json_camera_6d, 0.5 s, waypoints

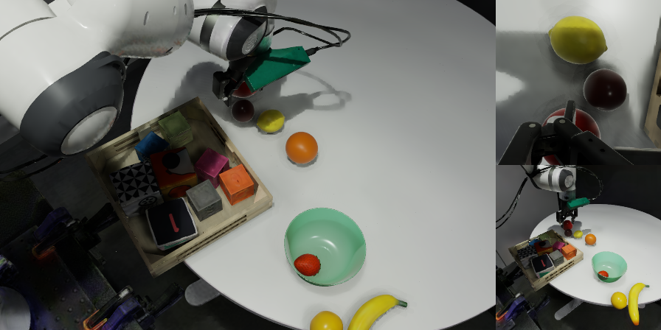R -10 -152 1119, -7 51 86, -83 45 -34, 81. Camera 986, 0 -49 -87
{"arm": {"position": [-0.010, -0.152, 1.119], "rotation": [0.559, 0.731, -0.390, -0.826, 0.452, -0.336], "gripper": 0.081}}

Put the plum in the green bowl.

{"arm": {"position": [-0.007, -0.151, 1.121], "rotation": [0.553, 0.730, -0.402, -0.831, 0.455, -0.319], "gripper": 0.080}}
